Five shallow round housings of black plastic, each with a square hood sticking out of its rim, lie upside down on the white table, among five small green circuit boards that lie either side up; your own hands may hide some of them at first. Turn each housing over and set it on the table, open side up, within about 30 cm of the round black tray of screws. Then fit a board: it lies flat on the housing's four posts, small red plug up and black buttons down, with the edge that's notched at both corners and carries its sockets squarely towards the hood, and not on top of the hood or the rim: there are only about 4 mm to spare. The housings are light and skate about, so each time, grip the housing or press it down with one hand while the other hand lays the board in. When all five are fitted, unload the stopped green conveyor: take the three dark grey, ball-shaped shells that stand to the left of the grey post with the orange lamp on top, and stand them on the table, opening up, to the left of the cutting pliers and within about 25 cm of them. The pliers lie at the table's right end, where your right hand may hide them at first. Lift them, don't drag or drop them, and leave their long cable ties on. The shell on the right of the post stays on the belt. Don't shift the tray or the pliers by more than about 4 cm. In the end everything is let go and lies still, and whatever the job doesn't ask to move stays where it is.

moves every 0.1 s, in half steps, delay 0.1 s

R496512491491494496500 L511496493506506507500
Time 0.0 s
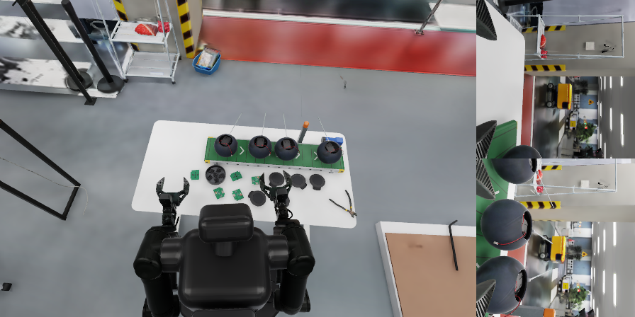C561 R550804406491506599599497510096e555785255 L427807400498510599600500502096e437784250

R490524484483488492500 L522494488512512515500
R483542467469478483500e590482487 L543496475520522530494e423488491
R476562455453470479500e621478498 L561492466527532541494e399486499
R466562447448464474500 L574498458529538548482
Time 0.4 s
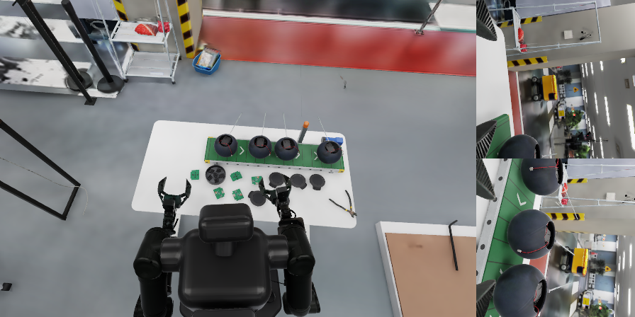C561 R547815399479532592596492525096e566783256 L435802395513494599597522489093e428783250

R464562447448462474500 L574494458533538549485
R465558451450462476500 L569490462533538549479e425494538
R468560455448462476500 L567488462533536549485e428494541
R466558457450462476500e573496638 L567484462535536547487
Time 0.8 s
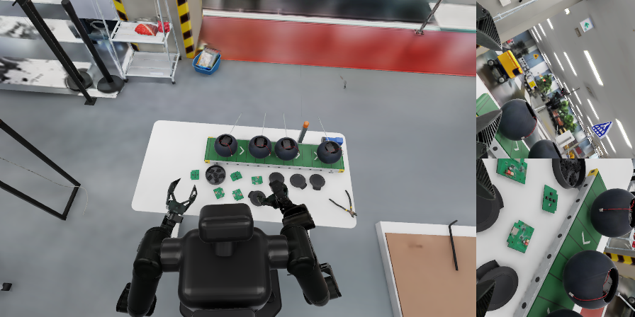C561 R540832385467572561584493554096e584782270 L451800386544481588576560475070e414782255

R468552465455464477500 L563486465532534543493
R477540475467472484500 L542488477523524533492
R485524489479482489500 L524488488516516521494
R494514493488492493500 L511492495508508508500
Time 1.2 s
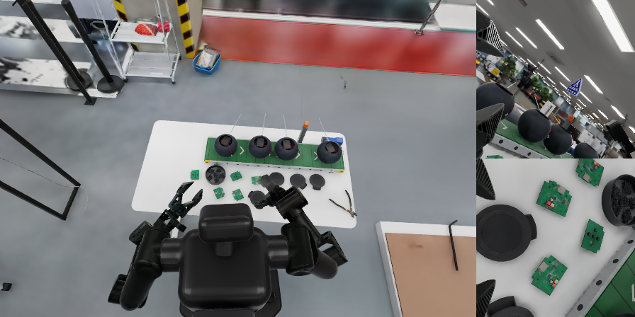C561 R536841379467589533571500570096e593780291 L461798380565480573553581475060e407781261

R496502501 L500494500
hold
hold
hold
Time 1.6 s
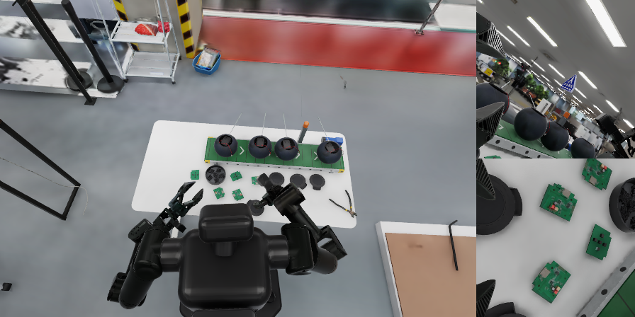C561 R535841379468589532570500571096e593780295 L461797380566479572553581475059e406781262

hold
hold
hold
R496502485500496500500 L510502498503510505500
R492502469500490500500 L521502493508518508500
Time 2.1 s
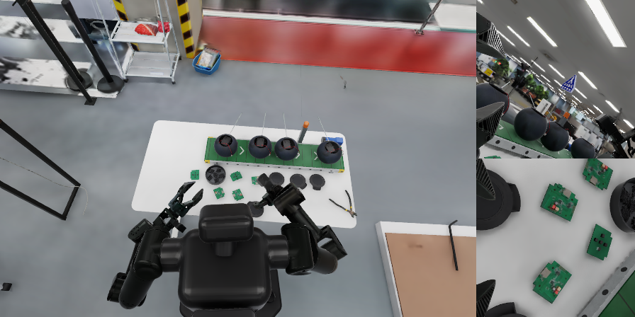C561 R535842378468589532570500572096e594779293 L462797379568480570551582475059e405781265

R487506439500482500500 L535498491514532513500
R482508420500478500500 L548500488519544518500
R485508427498482500500 L536498497516536514500
R491506449500488500500 L525496502511526510500
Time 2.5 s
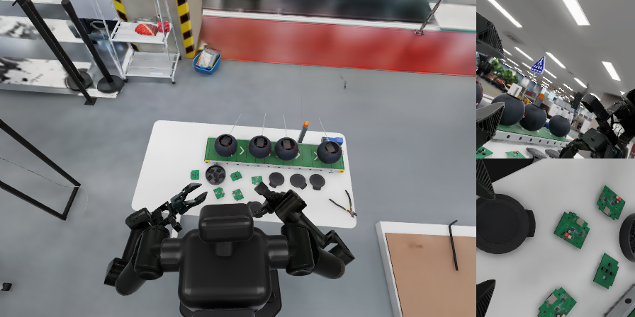C561 R532843365464589527560500580096e599776288 L470797377585481549535590473059e400781277

R495502474 L516500498505514505500
R498502490 L505498503
hold
hold
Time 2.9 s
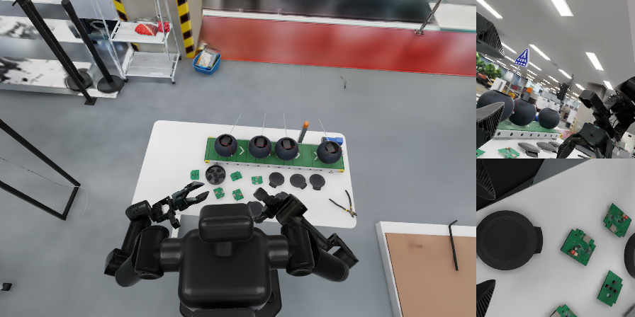C561 R531843362463589527558499582096e600775285 L472797376588482543532591473059e398781284

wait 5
R497510503 L506500499503506503500
R491520506 L512500497505510505500
R484534510 L517498496508518508500
R479542516 L525500492511524510500
R484534510 L526496495511526510500
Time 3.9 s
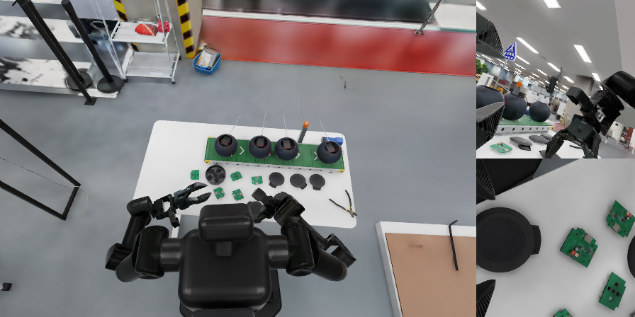C561 R529849364463589527557499582096e599776286 L476798374594484530524594475059e397780291

R489522507 L526496495511526510500e482474573
R495508505500500500486 L520498499511520510500e478472559
R499500502500500500486 L515502496506516509500
R499498502500500500487 L510502498503508503500
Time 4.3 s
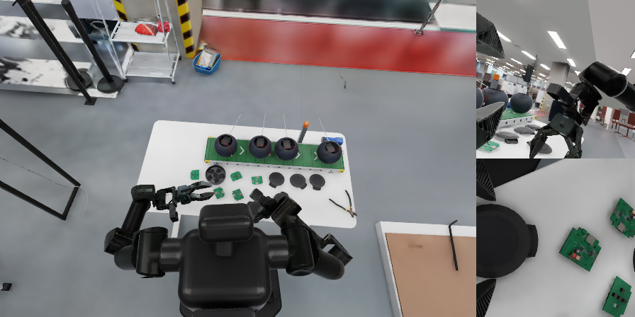C561 R528852365463589526557499582089e597777287 L481797373598489514514596478059e395777302

R499498502500500500493
R499498502500500502493 Le495494503
R499498502500500502493 Le493494504
hold
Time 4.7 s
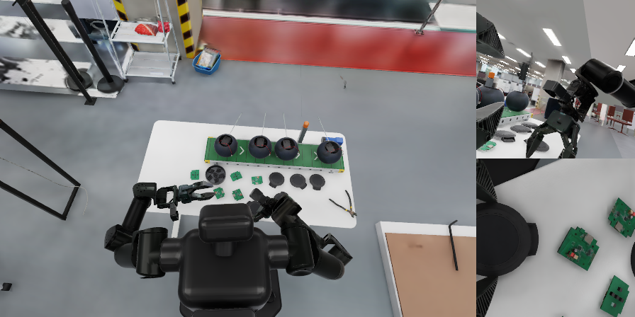C561 R528852365463589527557499582089e597777287 L481797373598489513514597478059e395776304

hold
hold
hold
hold
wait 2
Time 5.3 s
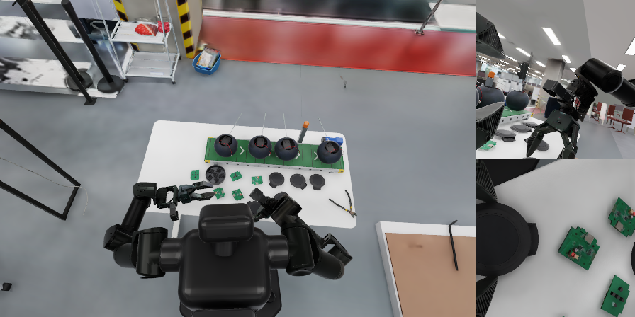C561 R528852365463589527557500582089e597778288 L481797373598489513514597478059e395776304

R498486499496500501490 L504498501
R496474499495502503490 L508498500
R482442509485506512490 L516500500
R470426506471510522490 L523500502e492492508
R456408522463516532490 L523498500e490488511
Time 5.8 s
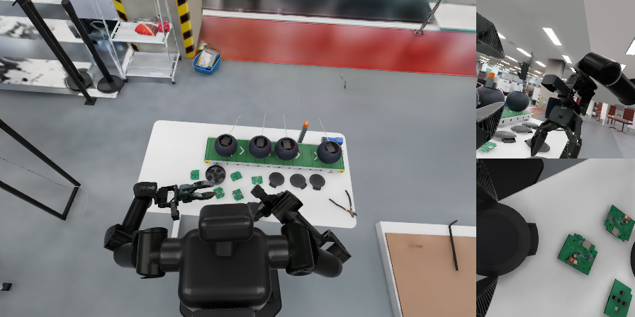C561 R524843363456589514560518578089e596778294 L484797374598488514515597479059e395775304

R449410517452520537490 L515500496
R453408525450522538490 L508502498
R450394515433524544490e531432620
R439368520423530553490e518434619
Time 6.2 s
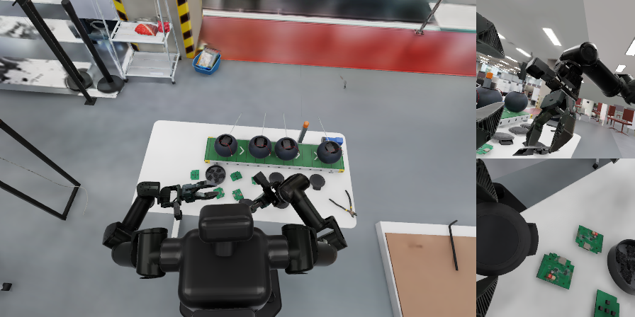C561 R515833361439579495559549564089e594776308 L485796374598489514514597479059e393774305

R432348526414534559490e503444609 Le491490506
R429338530409536563490e498450596 Le489488507
R431338536409538563490e498454579
R438354539412536558490e501460560
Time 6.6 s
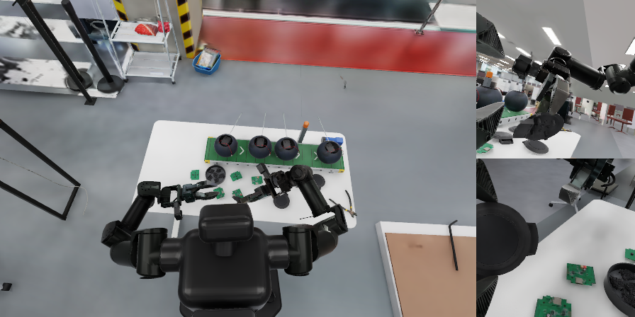C561 R503812361417550476544586526089e595769320 L486797374599489513514597478059e393773306

R447378534418532552490e502470539
R467428525442522533490
R485480506468508512490
R491490498487502505490
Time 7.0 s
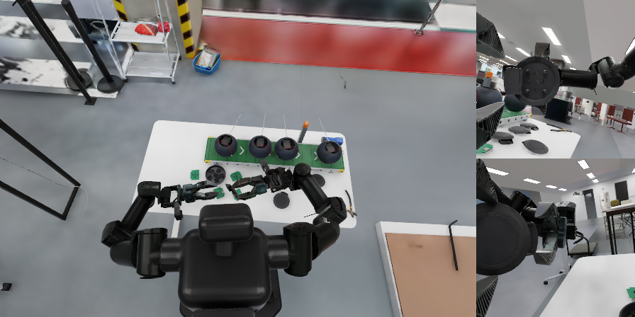C561 R495794365404514476519597481089e595766326 L486797374598489513514597478059e392773306

Le493492506
Le493492506
hold
hold
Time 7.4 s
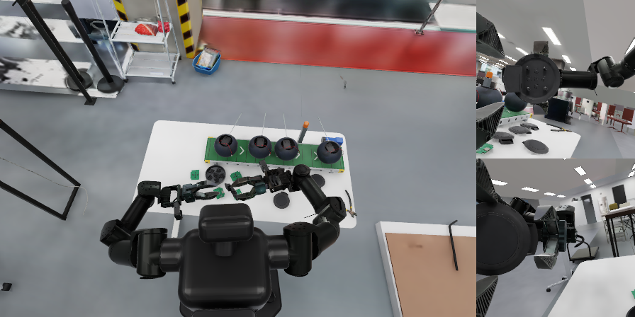C561 R494794365404513476518596480089e595766326 L486797374599489513514597478059e392772306

hold
hold
hold
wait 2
L511498501
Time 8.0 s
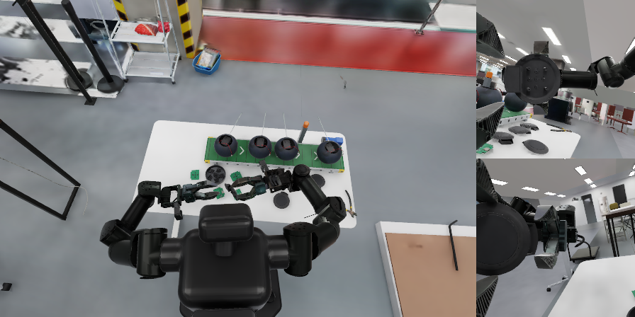C561 R494794365404514476518596480089e595765326 L486797374598489513514597478059e392772306

L522496505
L541494506498502500500
L553494507
L543494506498500500500
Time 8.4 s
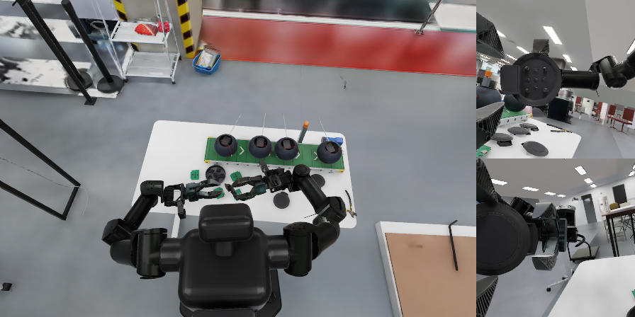C561 R494794365404514476518596480089e595765326 L492796375599490513513597478059e393773307

L530496503
L514498498500500500477
L505500497500500498477
L501502498500500500483
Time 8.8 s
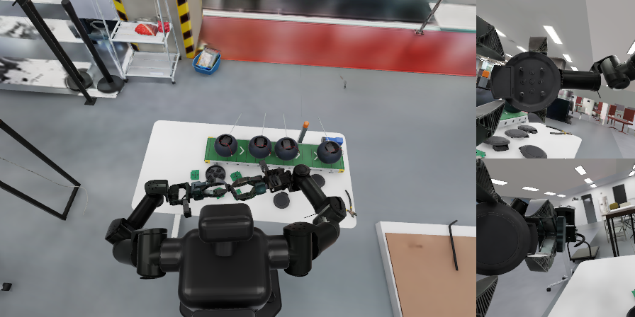C561 R494794365404514476518596480089e595765326 L496795376599490514513597477043e395774308

L502500500500500498493
L502498500500500498493
L502498500500500500493
hold
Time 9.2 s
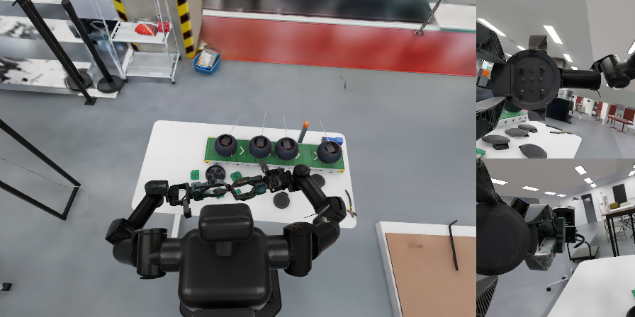C561 R494794365404514476519596480089e595765326 L496796376599490514513596477043e395774307

hold
hold
R500500500500500500514
hold
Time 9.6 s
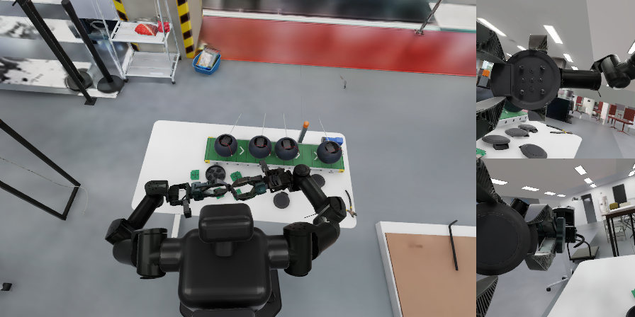C561 R494794365404514476519596480089e595765326 L496795376599490514513596477043e395775307

R509500502500500500506 L498500499
R517498504 L493504498498500500490
R540504510502504493500e534468497 L479516497488494509490
R560512516504508484500e551454489 L466528496477490516504
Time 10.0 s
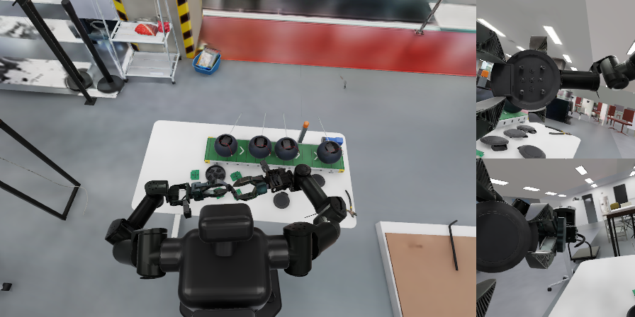C561 R498794366404515477519596480095e599763325 L494795376598492516512596474043e392773305

R573532510509514469500 L454548491466486527500
R570542509510518460500 L450562492455482534490
R572550498511518454500 L447564487452480537490
R570552499511520454500 L449564486452480537504
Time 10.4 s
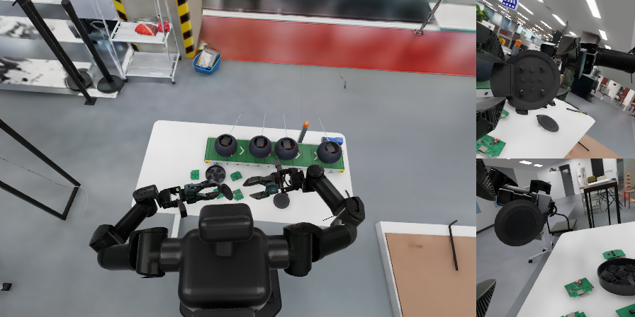C561 R513803370410543492544588484095e611752317 L484806377594521528497584446043e382765297

R569550497511520454500 L449560486452480537500
R569552497510520452500 L448558489452480537490
R567552495510520452500 L448554491454480537490
R567552495511520454500 L447554495454480537504
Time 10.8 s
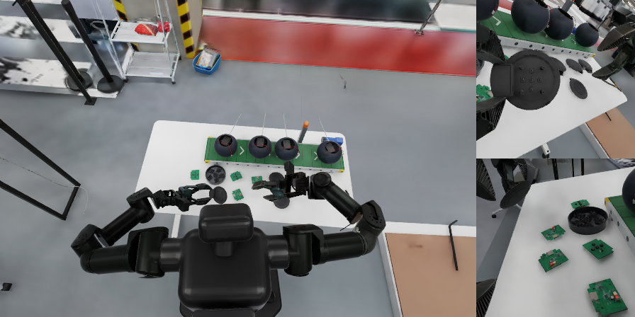C561 R528815372432572511570569480095e621740307 L472820375578556528489556418043e375755293

R564550494511518454500 L448552497454480537500
R564552494510520452500 L449548501456478536490
R562552492511520454500 L455546501455478534490
R562554490509518454500 L455546501455480532504
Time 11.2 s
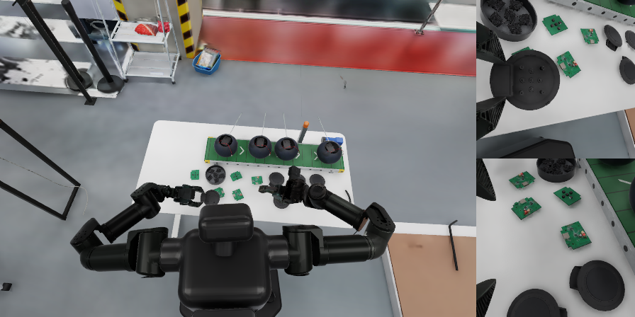C561 R544826374465589528587542473095e623735302 L460832373555583512493520402043e376756298

R562556492509520454500 L465546507467484525500
R557554496509520456500 L473550509476486521490e537536538
R549554491508520459500 L484546502486494512490e528528520
R548552494508520461500 L497538503497498503504
